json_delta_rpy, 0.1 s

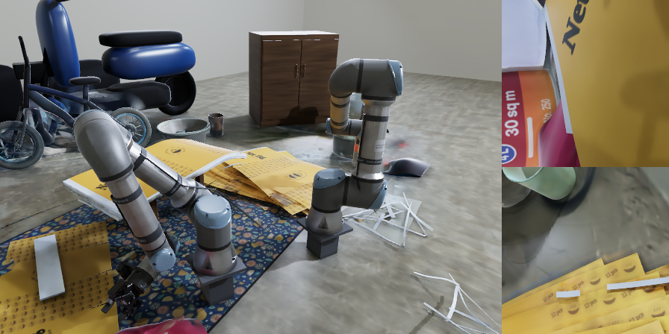R 300 -731 253, 36 -36 -86, -91 9 -41, 87. L 9 601 35, -47 81 -35, 18 -31 -94, 87. Camera -921 611 922, 80 -44 -41, -49 -87 0

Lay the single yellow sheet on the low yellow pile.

{"right": {"position": {"x": 19.4, "y": 15.7, "z": 13.3}, "rotation": {"roll": -0.4, "pitch": -4.2, "yaw": 1.5}, "grip": 1.00}, "left": {"position": {"x": -1.7, "y": 2.4, "z": -0.3}}}
